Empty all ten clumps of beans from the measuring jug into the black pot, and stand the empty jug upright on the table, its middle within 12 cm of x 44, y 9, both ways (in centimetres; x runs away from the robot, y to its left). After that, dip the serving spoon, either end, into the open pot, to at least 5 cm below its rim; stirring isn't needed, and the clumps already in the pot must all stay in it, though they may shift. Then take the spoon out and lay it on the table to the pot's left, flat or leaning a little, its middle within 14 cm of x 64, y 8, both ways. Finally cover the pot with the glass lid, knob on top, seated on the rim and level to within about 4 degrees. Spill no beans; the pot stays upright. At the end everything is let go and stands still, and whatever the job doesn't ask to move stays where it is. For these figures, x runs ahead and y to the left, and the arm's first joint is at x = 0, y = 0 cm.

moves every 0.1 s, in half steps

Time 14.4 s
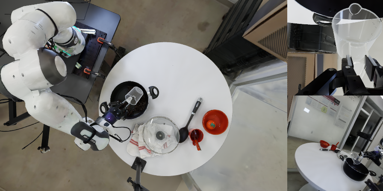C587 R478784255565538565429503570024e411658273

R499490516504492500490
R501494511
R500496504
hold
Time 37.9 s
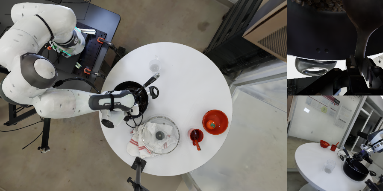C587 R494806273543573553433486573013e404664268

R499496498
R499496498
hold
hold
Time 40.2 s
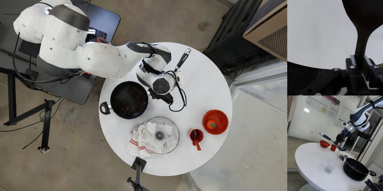C587 R544785291526594523416510554013e442650297

R666616486445470495490
R645648484448476485490
R628672481452482478490
R600686482458488471490
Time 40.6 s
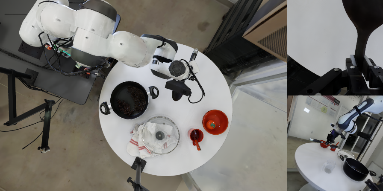C587 R564799292532595501412529537013e460664308

R581692484462492467490
R559678485470494465490
R544664490475496465490
R530634493483496473490
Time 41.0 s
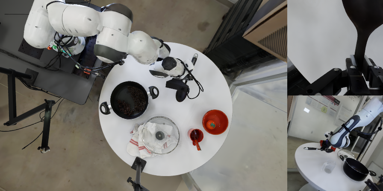C587 R571820291548587488418549528013e472684315

R521608492490498478490
R517578494496500486490
R514556493499502494490
R509540496
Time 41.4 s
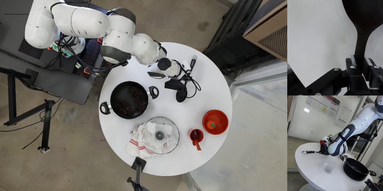C587 R573828290554583486421556525013e475695317

R505534497
R500534500
R495538503
R493540503
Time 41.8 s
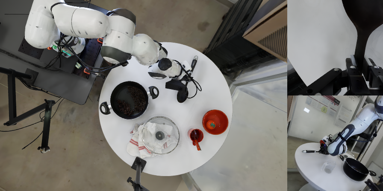C587 R574828290554583485421556526013e475696317

R493538503
R496528502
R501514502
R504502500
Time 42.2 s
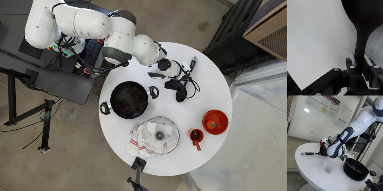C587 R574832290554583485421556527013e475699318

hold
hold
hold
hold
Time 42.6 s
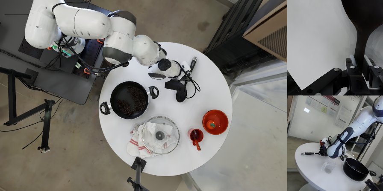C587 R574832290554583485421556526013e475700318

hold
hold
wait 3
R497498499500500500517
R497498499500500500517
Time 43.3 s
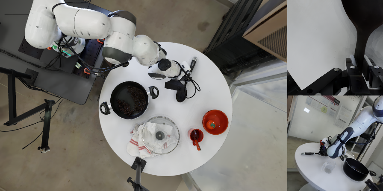C587 R574832290554583485421556526013e475700318

R496496500500500500517
R496494500500500500508
R489484501
R482476504
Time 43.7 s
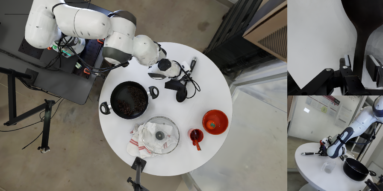C587 R574832290554583485421556526030e475699317

R468454502502502499514
R454436502504504500514
R437412483512514501512
R422394466518522500500
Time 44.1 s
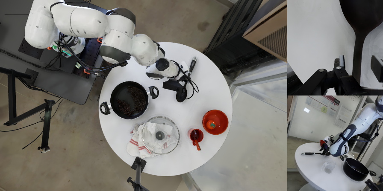C587 R570825288554583485423556531044e473691315

R409378439531534501500
R401368421539544499500
R394368406547550500500
R391374401549554501500
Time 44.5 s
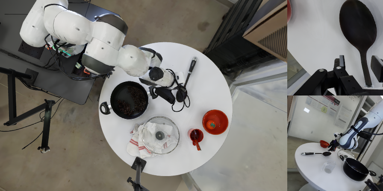C587 R559809273553584488434549557044e462675301

R394392406552556502519
R396410412554556501519
R401436416555558500516
R404454415557560499507
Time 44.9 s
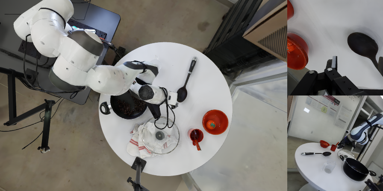C587 R546797257550586493453534582063e444664285

R411468414557562499500
R417474413556564498500
R426476413556564498500
R434478416557564495500
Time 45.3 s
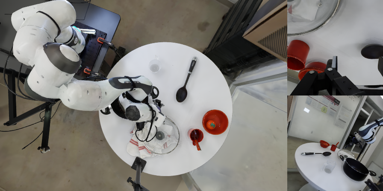C587 R529792238549587501488506599063e423662274

R439480414557564495500
R443480408557564493500
R445480402557564493500e426528466
R448482400557564493500e434530469
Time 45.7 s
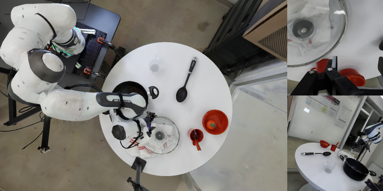C587 R518789225551586506516483597063e412662270

R449494396556562491500
R447506392553560490500
R444530382550558489500
R441550375549554490500
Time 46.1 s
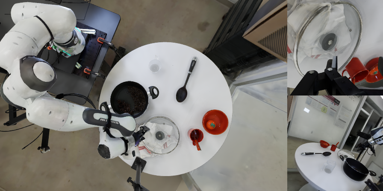C587 R504789206555583511547459578063e402668266

R446564382542548491500
R454570389538542491500
R477558418529530491500
R496542440521522492500
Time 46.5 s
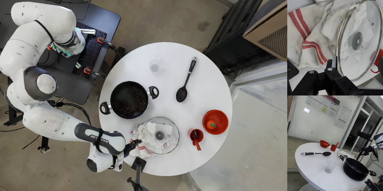C587 R492798191558580513560447559063e399678261

R512524465514514493500
R522510481509508496500
R525504492506504495500
R525500497
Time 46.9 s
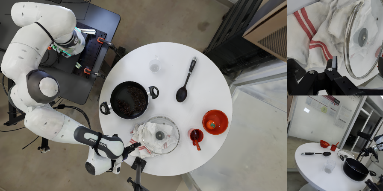C587 R492800188560579513562444555063e399683260

R522502500
R521502501
R515504499
R508504498
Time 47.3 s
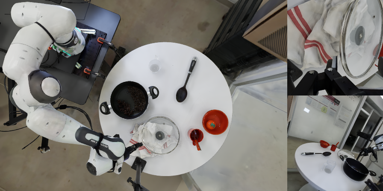C587 R494799188561578514562442553063e400683260

R504504498
hold
hold
R496500500
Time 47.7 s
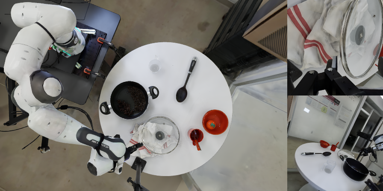C587 R495800187561578514562442553063e401684260

hold
hold
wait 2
R508510503
R518524505498500501500
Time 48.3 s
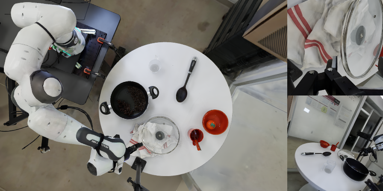C587 R495800187561578514561442554063e401684260

R535544508496498500500
R549562506
R556574502491500500500
R558578497491502500500
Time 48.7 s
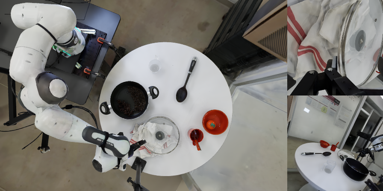C587 R501807191561577515560442555063e405690259

R552570493491502500500
R544562490492502502500
R533546486492502502500
R524534484494502501500
